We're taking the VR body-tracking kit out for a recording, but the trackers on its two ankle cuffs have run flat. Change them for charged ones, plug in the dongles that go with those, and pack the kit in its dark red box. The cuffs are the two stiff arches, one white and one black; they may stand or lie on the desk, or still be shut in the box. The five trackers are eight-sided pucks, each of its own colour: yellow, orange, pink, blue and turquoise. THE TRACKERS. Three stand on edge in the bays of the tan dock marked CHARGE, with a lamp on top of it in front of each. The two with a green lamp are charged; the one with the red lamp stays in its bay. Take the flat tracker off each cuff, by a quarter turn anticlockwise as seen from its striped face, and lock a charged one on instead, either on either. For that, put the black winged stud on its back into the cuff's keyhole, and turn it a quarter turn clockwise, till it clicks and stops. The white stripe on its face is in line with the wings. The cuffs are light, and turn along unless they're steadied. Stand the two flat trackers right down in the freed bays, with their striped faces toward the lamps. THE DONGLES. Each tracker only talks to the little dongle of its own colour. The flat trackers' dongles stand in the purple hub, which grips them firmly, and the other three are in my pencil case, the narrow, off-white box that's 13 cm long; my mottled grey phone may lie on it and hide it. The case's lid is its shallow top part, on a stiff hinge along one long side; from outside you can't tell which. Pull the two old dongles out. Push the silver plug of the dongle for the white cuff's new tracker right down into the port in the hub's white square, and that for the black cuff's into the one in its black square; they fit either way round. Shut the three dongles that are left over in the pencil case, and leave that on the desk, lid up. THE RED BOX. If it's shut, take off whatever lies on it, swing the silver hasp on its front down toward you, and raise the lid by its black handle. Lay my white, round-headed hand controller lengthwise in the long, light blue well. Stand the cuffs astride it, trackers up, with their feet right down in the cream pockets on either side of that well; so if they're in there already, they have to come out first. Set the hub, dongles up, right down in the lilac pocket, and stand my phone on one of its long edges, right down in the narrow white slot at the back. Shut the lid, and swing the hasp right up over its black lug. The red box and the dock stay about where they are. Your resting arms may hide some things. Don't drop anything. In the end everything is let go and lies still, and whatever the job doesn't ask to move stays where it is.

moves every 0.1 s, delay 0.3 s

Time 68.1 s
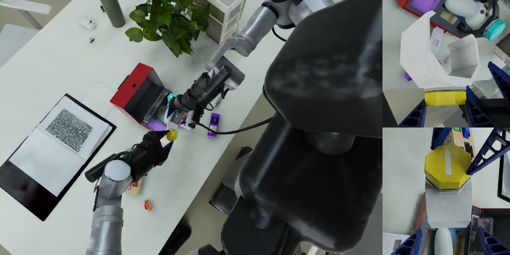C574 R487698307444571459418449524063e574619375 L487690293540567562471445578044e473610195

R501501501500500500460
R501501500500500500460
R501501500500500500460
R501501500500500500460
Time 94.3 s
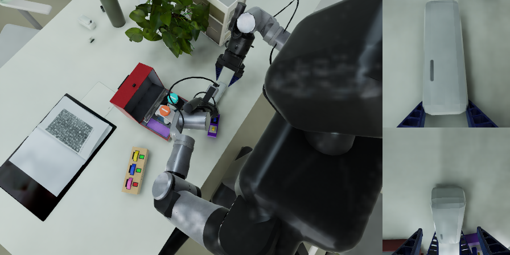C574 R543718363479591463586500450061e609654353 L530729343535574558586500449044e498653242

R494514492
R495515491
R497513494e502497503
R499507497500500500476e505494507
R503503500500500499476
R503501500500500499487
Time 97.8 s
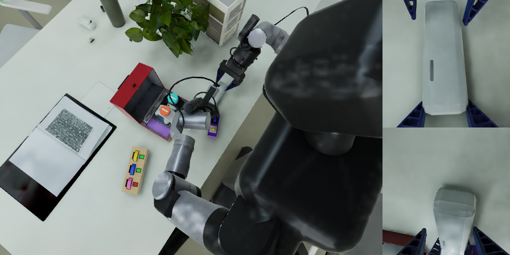C574 R541723359466589471585516450053e619655347 L531729343535574557586500448044e498653242

R502502499497500495484
R501501500499499498484
R502501500500500499491
Re503496504
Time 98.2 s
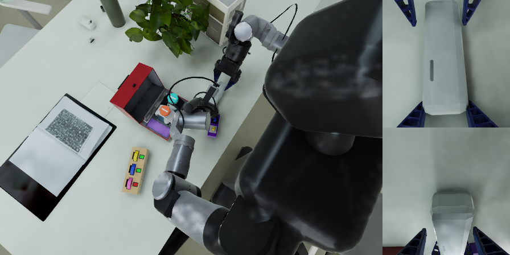C574 R540724360478591464586501449046e610654353 L531729343535574557586500449044e498653242

Re503496504
hold
R501500500498500497506
R501500500497500495500
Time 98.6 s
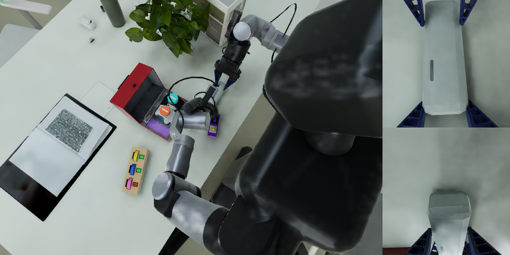C574 R540724360479591464586500449041e609653354 L530729343534574558586500449044e498653242

R501499500495500492490
R501499500494500490490
R500498501492500486490e467484522
R499497501490500483490e455479523
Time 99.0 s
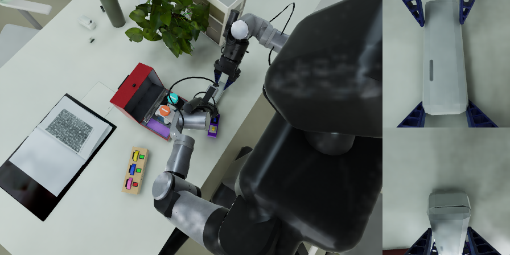C574 R540723360484590460586492450041e604651357 L530729343534574558586500449044e498653242

R500499501494500489490
R501500501498500496490
hold
hold
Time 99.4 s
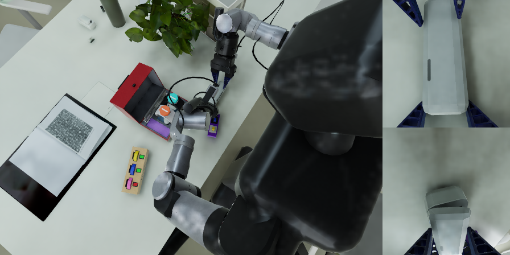C574 R540722360500587451583473452040e593647362 L530729343534574558586500449044e498653242

R500500500498500495490
R500499501495500491490
R500499501494500491490
R500499501495501491490
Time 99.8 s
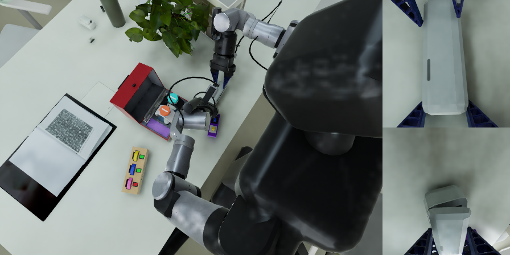C574 R540722360504586449582468452040e587645363 L530729343535574558586500449044e498653242

R500500501498501495490
hold
R501501500500501499534
R501501500500501499534
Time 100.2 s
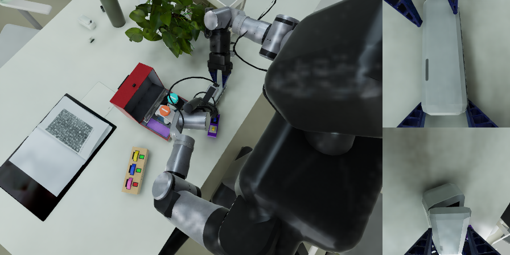C574 R539721360513582444578456455040e577642364 L530729343535574558586500449044e498653242

R500501500504500506523e530502507
R499501500508500513505e554506508
R508505499513498519500
R503504498515499526500
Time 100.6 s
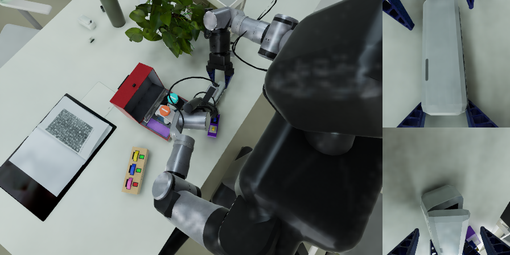C574 R537721360508583445579461453072e583642364 L530729343535574558586500449044e498653242

R498500501511499519500
R493497504507499511500
R485489509504500506500
R486485510
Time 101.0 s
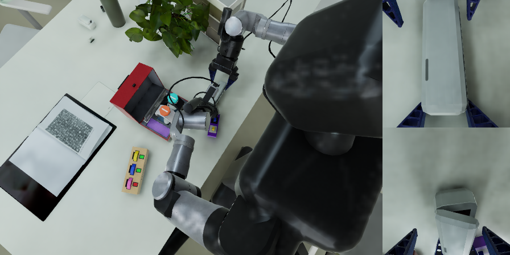C574 R539723361484591461586494450073e605644364 L530729343535574558586500449044e498653242

R481484512
R478486514
R483497511
R485507508
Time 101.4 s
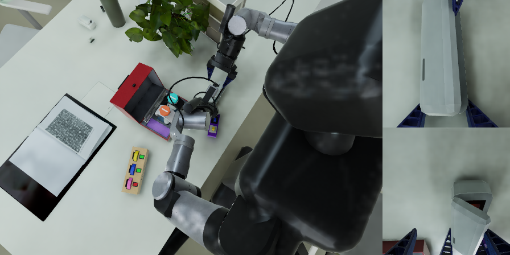C574 R532718364479591464587500450073e605644365 L530729343534574558586500449044e498653242

R493507504
R497502501
hold
hold
